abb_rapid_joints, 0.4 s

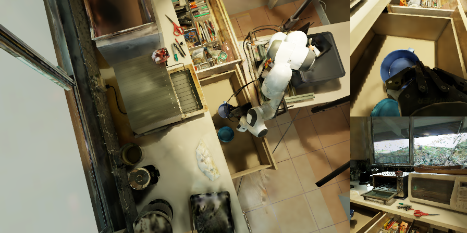R joints 31 24 22 -132 -50 112 -15, 334 228 177, 23 -68 -70, -96 -28 -4, 6. Camera 796 507 1773, -3 -18 -98, -98 19 0
MoveAbsJ [31.5,23.8,21.6,-131.9,-49.7,111.8,-15.1], vmax, fine, tool0;
g_MoveTo 6.4;

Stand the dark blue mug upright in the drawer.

MoveAbsJ [34.0,35.6,18.0,-125.7,-56.0,115.4,-8.5], vmax, fine, tool0;
g_MoveTo 0.1;
